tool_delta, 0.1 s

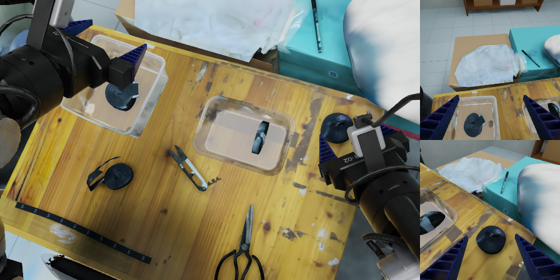R 90 801 224, -31 50 81, 93 0 36, 77. L -261 616 341, 40 59 70, 88 -1 -48, 103. Camera 857, -17 95 26, 98 18 0

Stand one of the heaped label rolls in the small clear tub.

R499500501500500500501
